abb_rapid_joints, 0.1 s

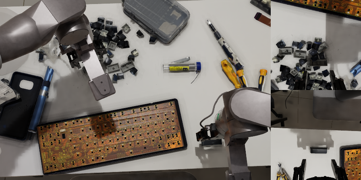R joints 90 64 -116 -127 -26 -26 68, 255 -210 60, 0 0 -100, -4 100 0, 59. L joints -98 19 124 -77 -6 -15 -58, 461 90 56, 1 -3 -100, -38 92 -3, 52. Camera 100 -12 1084, 26 -1 -97, -4 -100 0
T_ROB_R: MoveAbsJ [89.6,63.9,-116.0,-127.0,-25.7,-26.4,68.5], vmax, fine, tool0;
T_ROB_R: g_MoveTo 59.3;
T_ROB_L: MoveAbsJ [-97.5,19.4,124.0,-76.7,-6.4,-15.3,-58.3], vmax, fine, tool0;
T_ROB_L: g_MoveTo 52.2;

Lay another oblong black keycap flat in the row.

T_ROB_R: MoveAbsJ [89.7,63.9,-116.1,-127.1,-25.7,-26.4,68.5], vmax, fine, tool0;
T_ROB_R: g_MoveTo 58.8;
T_ROB_L: MoveAbsJ [-95.7,18.6,124.6,-75.8,-5.9,-14.1,-57.4], vmax, fine, tool0;
T_ROB_L: g_MoveTo 53.3;
